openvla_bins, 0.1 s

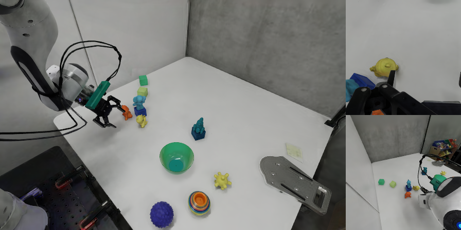R -254 23 862, 66 55 52, -34 83 -44, 88. Camera 750, 2 -72 -69

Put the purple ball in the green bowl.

133 132 121 133 130 136 254
